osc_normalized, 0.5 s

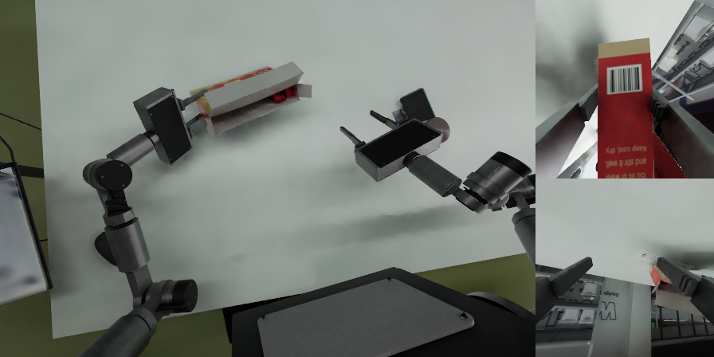R 473 -256 125, 71 12 -69, -27 96 -11, 84. L 617 122 69, 53 -73 -44, 64 2 76, 45. Base. Camera 342 104 723, 6 -15 -99, -22 -97 13

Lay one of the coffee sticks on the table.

[-0.022, 0.129, -0.084, -0.012, 0.100, -0.036, -0.84, 0.072, 0.128, 0.030, 0.164, -0.389, -0.133, 0.16, 0.000, 0.000, -0.001]
